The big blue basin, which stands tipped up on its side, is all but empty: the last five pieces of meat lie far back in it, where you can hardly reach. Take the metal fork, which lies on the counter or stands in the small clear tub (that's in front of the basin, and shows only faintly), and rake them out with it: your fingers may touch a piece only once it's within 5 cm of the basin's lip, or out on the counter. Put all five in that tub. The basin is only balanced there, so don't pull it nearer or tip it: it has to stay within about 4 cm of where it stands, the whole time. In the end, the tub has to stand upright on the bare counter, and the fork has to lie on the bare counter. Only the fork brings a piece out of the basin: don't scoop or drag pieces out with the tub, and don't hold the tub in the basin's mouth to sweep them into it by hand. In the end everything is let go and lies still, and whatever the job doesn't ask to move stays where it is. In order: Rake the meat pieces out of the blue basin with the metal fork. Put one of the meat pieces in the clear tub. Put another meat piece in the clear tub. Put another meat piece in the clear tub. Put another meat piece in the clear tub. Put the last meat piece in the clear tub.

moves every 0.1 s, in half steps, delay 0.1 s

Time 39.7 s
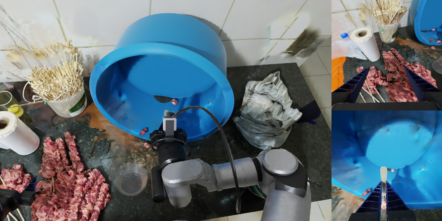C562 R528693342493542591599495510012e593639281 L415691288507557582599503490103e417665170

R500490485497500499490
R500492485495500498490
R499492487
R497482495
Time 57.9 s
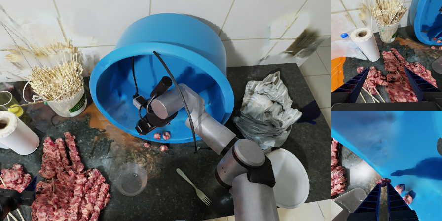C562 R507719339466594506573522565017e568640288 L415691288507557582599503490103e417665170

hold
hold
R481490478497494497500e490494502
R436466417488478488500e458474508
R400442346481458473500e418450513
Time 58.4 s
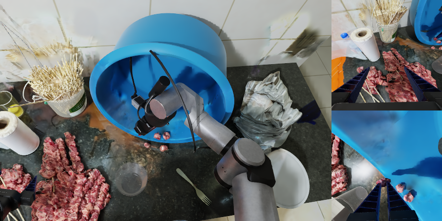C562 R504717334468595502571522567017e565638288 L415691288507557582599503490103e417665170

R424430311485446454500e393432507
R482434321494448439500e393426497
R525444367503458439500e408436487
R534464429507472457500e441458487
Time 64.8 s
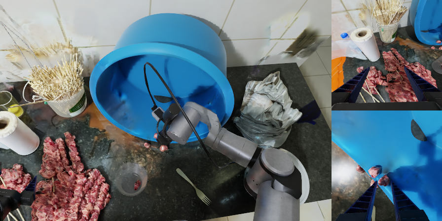C562 R532727337485596524574495567038e587641283 L415691288507557582599503490103e417665170

R500502500500500500488
R500502500500500500488
R500502500500500500488
R500500500500500500488
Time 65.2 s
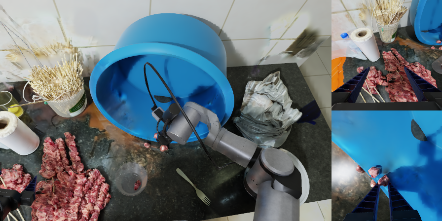C562 R532727337485596524574495567021e587641283 L415691288507557582599503490103e417665170

R500500500500500500490
R500500500500500500491
R500500500500500500494
R500500500500500500494
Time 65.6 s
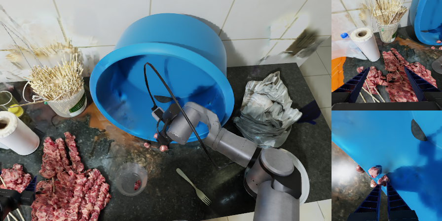C562 R532727337486596524574495566016e587641283 L415691288507557582599503490103e417665170

R500500500500500500504
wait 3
R498488496
R498476492
R499472494
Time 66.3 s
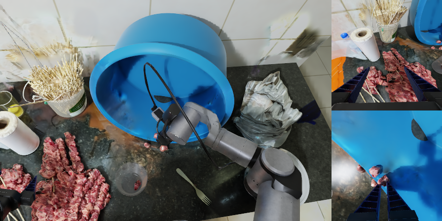C562 R532725336486596524575495566016e588641283 L415691288507557582599503490103e417665170

R498470496
R499470494
R498470496
R499482498
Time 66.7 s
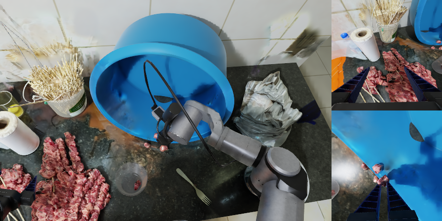C562 R532720335486596524574495567016e590639283 L415691288507557582599503490103e417665170

R500492500
R503496501
hold
hold
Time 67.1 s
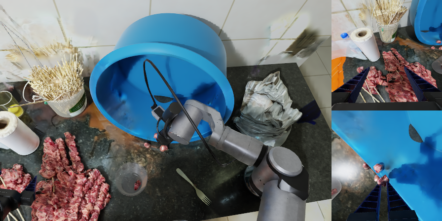C562 R532719335485596524574495567016e590638283 L415691288507557582599503490103e417665170

hold
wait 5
R480492494501494502500e495494504
R433476474503478505500e486478513
R384458439504458509500e471456522
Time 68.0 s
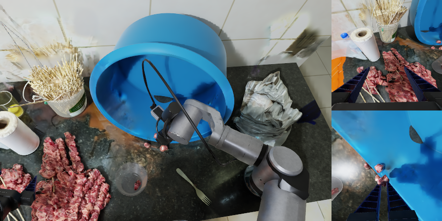C562 R529718334484596524572495569016e589636284 L415691288507557582599503490103e417665170

R364452400504446509500e462438527
R377458367500440504500e455426527
R415470348497442497500e455422521
R459484354495450494500e462426513
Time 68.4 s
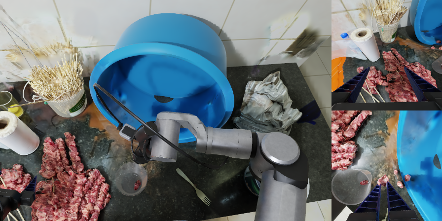C562 R502708308471595514537498593016e581622289 L415691288507557582599503490103e417665170

R491496381494462492500e472438506
R506500427495478494500e483462501
R504502470497492497500e494484501
R501502493
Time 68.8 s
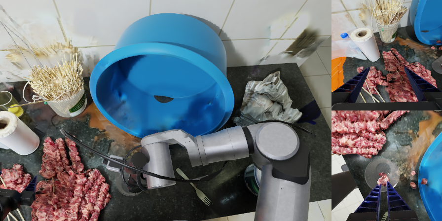C562 R501707291473596505520500598016e576613290 L415691288507557582599503490103e417665170

hold
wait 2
R487532506e486526504
R465600514e461586507
R456656509e446632498
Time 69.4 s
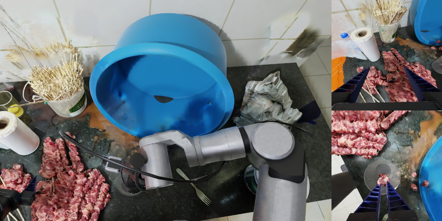C562 R499712292473596506519499598016e574617290 L415691288507557582599503490103e417665170

R469634495e457612489
R489564494e482552490
R497514499
hold
